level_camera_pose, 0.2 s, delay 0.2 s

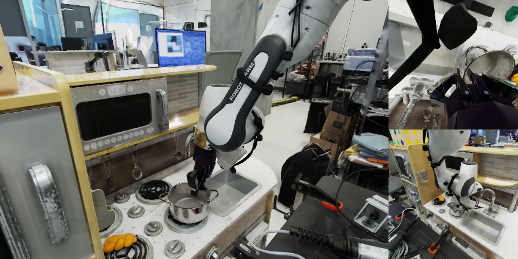R 10 432 590, -17 99 2, -52 -7 -85, 30. Camera 489, 0 35 94, 100 0 0
R502608397483599502448493415030

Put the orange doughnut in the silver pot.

R504600397483599501448492415030
